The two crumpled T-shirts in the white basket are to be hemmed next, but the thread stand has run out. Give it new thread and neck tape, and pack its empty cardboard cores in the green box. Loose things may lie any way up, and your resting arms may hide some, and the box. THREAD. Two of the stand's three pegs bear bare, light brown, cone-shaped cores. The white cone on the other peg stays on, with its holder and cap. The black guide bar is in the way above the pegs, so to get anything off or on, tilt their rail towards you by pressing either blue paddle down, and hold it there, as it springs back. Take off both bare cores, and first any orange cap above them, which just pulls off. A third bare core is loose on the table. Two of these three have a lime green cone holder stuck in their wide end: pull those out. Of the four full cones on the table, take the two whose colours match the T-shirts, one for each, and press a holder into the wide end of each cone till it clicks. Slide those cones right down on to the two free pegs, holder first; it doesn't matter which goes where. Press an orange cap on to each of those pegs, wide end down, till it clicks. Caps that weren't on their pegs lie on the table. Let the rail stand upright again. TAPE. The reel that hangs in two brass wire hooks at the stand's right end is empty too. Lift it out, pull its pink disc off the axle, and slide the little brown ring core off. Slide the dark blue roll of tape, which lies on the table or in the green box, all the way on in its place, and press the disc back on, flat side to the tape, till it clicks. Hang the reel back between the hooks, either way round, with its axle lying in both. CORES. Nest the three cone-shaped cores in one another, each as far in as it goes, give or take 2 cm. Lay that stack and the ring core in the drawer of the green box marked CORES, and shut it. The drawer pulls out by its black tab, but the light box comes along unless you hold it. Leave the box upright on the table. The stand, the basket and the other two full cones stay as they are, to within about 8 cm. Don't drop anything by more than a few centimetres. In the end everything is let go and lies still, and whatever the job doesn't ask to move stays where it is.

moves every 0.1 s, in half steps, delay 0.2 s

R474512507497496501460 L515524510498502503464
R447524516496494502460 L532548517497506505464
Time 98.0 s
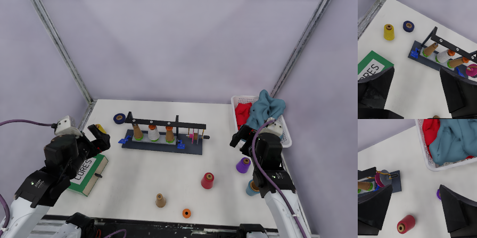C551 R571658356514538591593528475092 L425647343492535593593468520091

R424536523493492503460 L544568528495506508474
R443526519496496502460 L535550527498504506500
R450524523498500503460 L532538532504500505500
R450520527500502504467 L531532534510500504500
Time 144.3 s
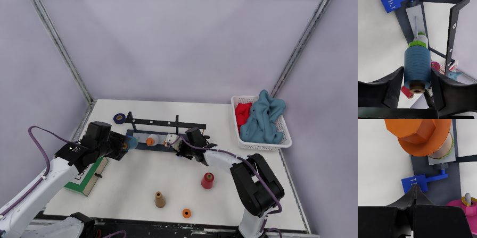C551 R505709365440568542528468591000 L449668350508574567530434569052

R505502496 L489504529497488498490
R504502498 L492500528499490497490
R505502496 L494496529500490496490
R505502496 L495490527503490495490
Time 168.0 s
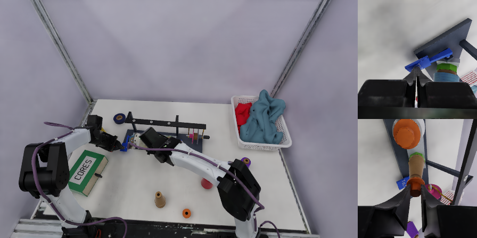C551 R488684362479574564520439577019 L430707370525590537539456581000

R452564437437492506490
R460592428432494500490
R479572440447498498490
R482562442452502498490
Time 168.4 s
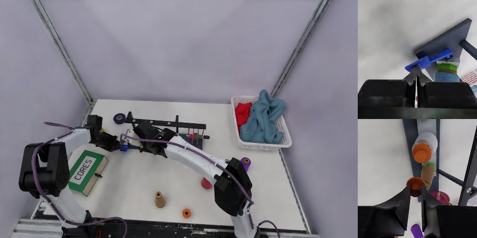C551 R478687356471585544520460590019 L430707370525590537539456581000

R481556443455504500490
R477548450460504501490
R479562451459506498490
R486564451460506496490
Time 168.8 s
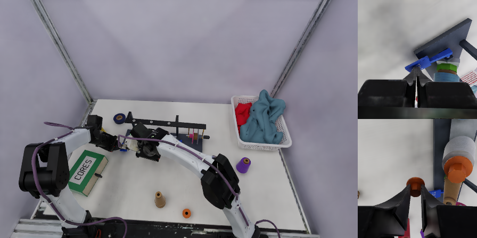C551 R475697350471592527520478596019 L430707370525590537539456581000

R485556455464506497490
R490542460471504498490
R493532470479502499490
R496524476486502500490
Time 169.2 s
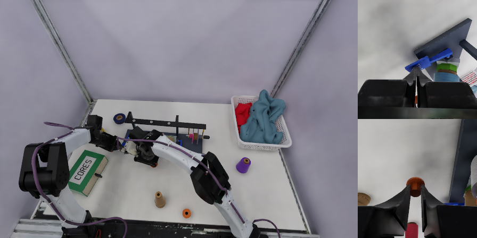C551 R472708345474596513521493597019 L430707370525590537539456581000

R497520482490502501490
R499524483491502499490
R501530484491502499490
R503532483490502496490
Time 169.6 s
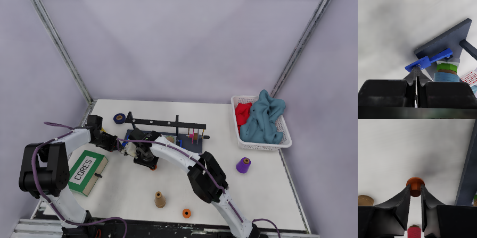C551 R471710344472596510522496598019 L430707370525590537539456581000

R503534483490502496490
R502534485492502497490
R505528484492502497490
R505522484492500497490
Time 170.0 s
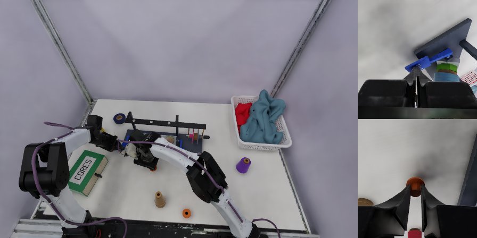C551 R471713344473596509522497597019 L430707370525590537539456581000

R502514485494500498490
R501512487494500498490
R504512486493500496490
R505512484493500496490
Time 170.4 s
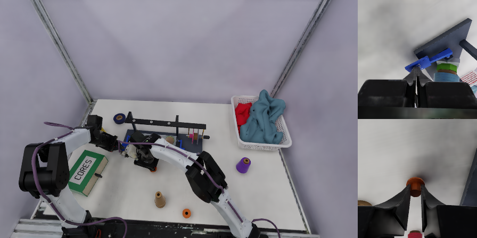C551 R471714343472596509522497597019 L430707370525590537539456581000

R504512486493500496490
R506508487495500497490
R505504489
R505502492
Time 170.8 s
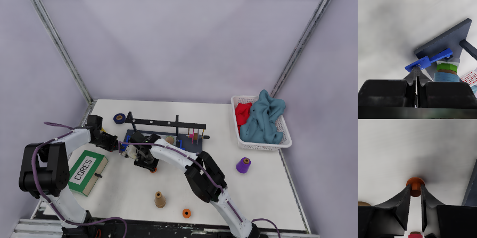C551 R471715343473596508522499597019 L430707370525590537539456581000

R504500493
R503500495
R500500496
hold
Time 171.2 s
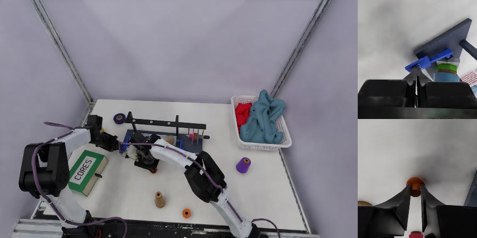C551 R472716342474596507523500597019 L430707370525590537539456581000

hold
hold
hold
hold
hold
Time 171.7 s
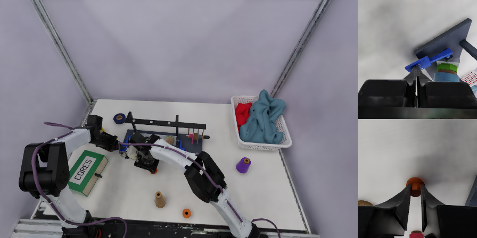C551 R472716342474596506522500598019 L430707370525590537539456581000

hold
R501498503500502500521
R502498501500502500521
R501498503500500500520
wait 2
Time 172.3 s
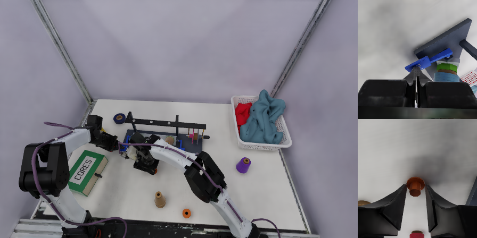C551 R472716341474596506523500597039 L430707370525590537539456581000

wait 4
R509464501503502502500
R519432496507504504500
R526424488519508512500
R532418482532514517500
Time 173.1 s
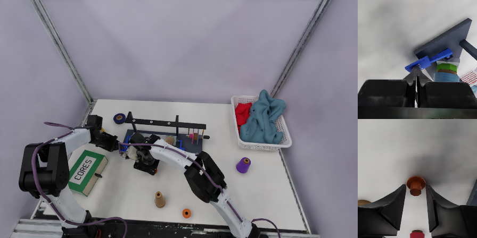C551 R473715340475597505523501597039 L430707370525590537539456581000

R528414489546514522500
R506414509557512526500
R488408537558500520534
R486406555558490513534
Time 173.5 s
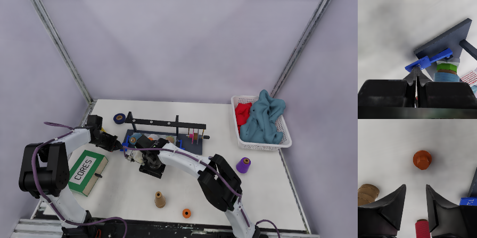C551 R481706335472595517526490596039 L430707370525590537539456581000

R494400574558484506524
R509398576559480500500
R528400579559484500500
R543410582557490503500
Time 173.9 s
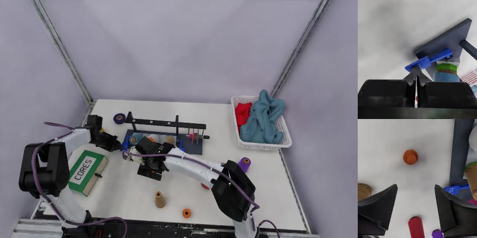C551 R481697341469588535520471593073 L430707370525590537539456581000

R550428574552494504500
R550444571545500507500
R541454566539504510500
R532458558533504511500
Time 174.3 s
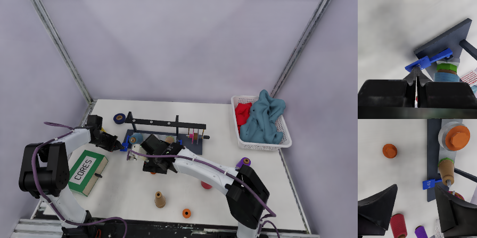C551 R487690349466581549513453587073 L430707370525590537539456581000

R526458552530504512500
R521458546528504513500
R519460541526506512500
R517460537524506510500
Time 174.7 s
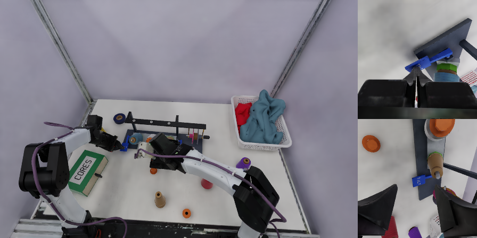C551 R492689354465576555514446583073 L430707370525590537539456581000

R518462535523506512500
R520462536521506511500
R521462534521506511500
R513462532520506510500
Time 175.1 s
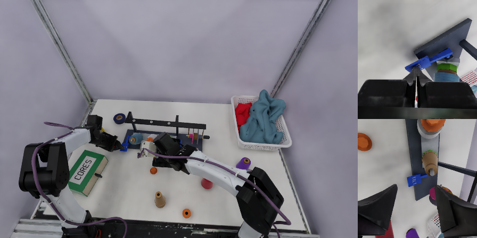C551 R494689356464573558515443581073 L430707370525590537539456581000

R508466524518504509500
R503466521516504508500
R504468519514504509500
R507468519514506509500
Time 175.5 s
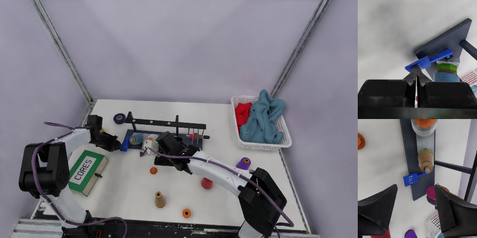C551 R495688357464571560516441579073 L430707370525590537539456581000

R507468519514506509500
R505470518512506507500
R503478514508504505500
R502490508505502503500
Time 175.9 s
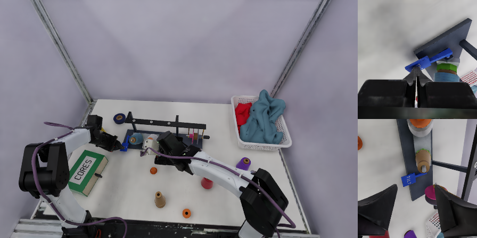C551 R495685359463568563519439577073 L430707370525590537539456581000

hold
R500504500
R501504498
R501504498
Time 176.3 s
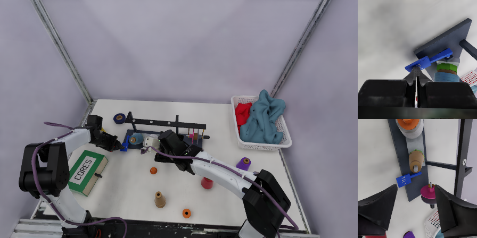C551 R495683360462565565520437575073 L430707370525590537539456581000

R501504498
R499504497
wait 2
R491518514
R484534530
R484532530
R478542536
R471534534
R467526538
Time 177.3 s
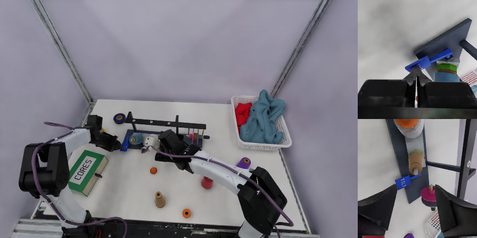C551 R496688363464567565520437575073 L430707370525590537539456581000

R468514532501496506500
R468508532503496507500
R469502527503496507500
R467502529503496507500
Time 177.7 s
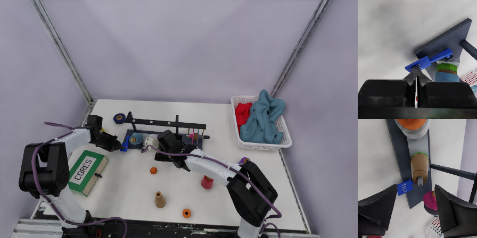C551 R494693366465568565520437576073 L430707370525590537539456581000

R469506527501496506500
R472508525501496506500
R472508525501496506500
R471508524501496506500
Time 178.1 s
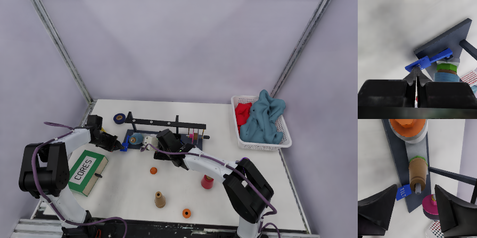C551 R493695369464567565520437575073 L430707370525590537539456581000

R473504521
R475502517
R477498514
R480496513
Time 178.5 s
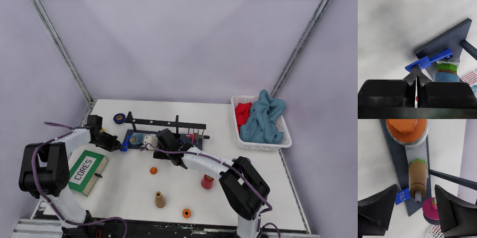C551 R492696370464567565520437575073 L430707370525590537539456581000

R481496512
R481498512
R482498510
R490500505
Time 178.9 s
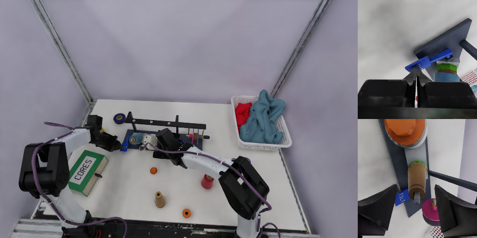C551 R491696371463566566520437575073 L430707370525590537539456581000

R494500501
hold
hold
hold
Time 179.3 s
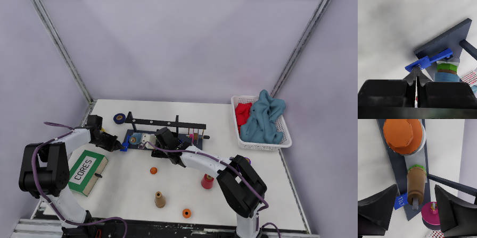C551 R489696372462566565520437575073 L430707370525590537539456581000

R500500500500500500460
R500500500500500500460
R500500500500500500460
R500500500500500500464
